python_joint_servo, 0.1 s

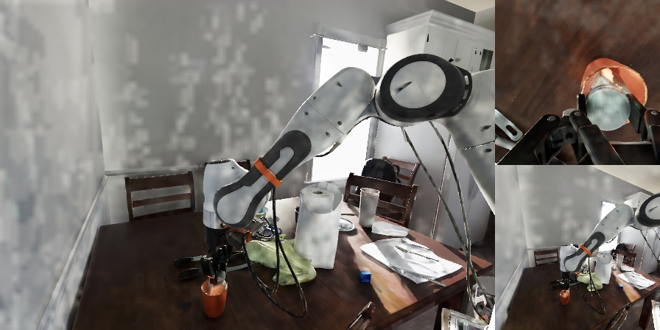R joints 2 30 10 -109 -8 141 6, 622 125 113, 1 -1 -100, -21 98 -1, 44. Camera 174 570 572, 61 -77 -20, -78 -62 3
arm.servo_j([0.031, 0.522, 0.178, -1.908, -0.148, 2.456, 0.098])
arm.gripper.move(0.044)

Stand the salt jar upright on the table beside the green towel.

arm.servo_j([0.014, 0.415, 0.203, -1.901, -0.112, 2.333, 0.073])
arm.gripper.move(0.005)
